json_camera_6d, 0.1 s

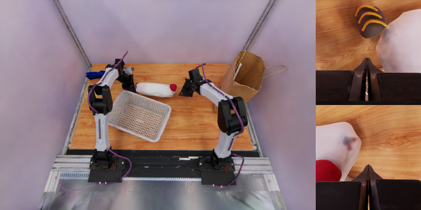R 149 -75 1041, -31 -2 95, 86 41 29, 0. L -162 -100 1107, 50 29 82, 87 -14 -48, 0. Camera 954, -1 -51 -86
{"right": {"position": [0.149, -0.075, 1.041], "rotation": [0.400, -0.910, 0.109, 0.862, 0.414, 0.292], "gripper": 0.000}, "left": {"position": [-0.162, -0.100, 1.107], "rotation": [0.023, -0.948, 0.319, 0.866, -0.140, -0.481], "gripper": 0.000}}

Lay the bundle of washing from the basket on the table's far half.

{"right": {"position": [0.150, -0.072, 1.044], "rotation": [0.399, -0.909, 0.118, 0.864, 0.416, 0.283], "gripper": 0.000}, "left": {"position": [-0.166, -0.125, 1.089], "rotation": [0.030, -0.975, 0.221, 0.856, -0.089, -0.509], "gripper": 0.000}}
